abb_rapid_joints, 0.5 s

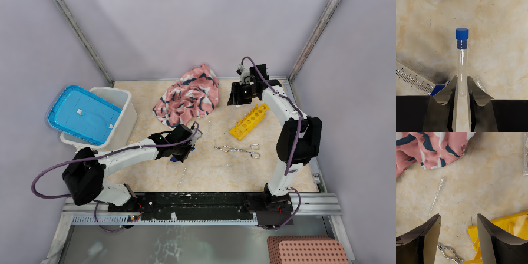R joints 9 107 91 -37 -23 2, 447 -176 154, 49 47 -73, 33 -88 -35, 44. L joints -49 85 51 -27 0 -4, 209 64 57, 31 -36 -88, -71 -70 4, 11. Camera -107 -23 859, 48 3 -87, 0 -100 -3
T_ROB_R: MoveAbsJ [8.8,106.8,91.1,-37.1,-23.3,2.4], vmax, fine, tool0;
T_ROB_R: g_MoveTo 44.0;
T_ROB_L: MoveAbsJ [-49.0,85.3,50.7,-27.1,-0.3,-3.9], vmax, fine, tool0;
T_ROB_L: g_MoveTo 10.5;

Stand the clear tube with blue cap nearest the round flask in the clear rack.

T_ROB_R: MoveAbsJ [13.1,99.5,84.5,-39.5,-29.9,10.9], vmax, fine, tool0;
T_ROB_R: g_MoveTo 44.4;
T_ROB_L: MoveAbsJ [-39.8,84.9,54.6,-14.9,13.2,3.9], vmax, fine, tool0;
T_ROB_L: g_MoveTo 0.0;
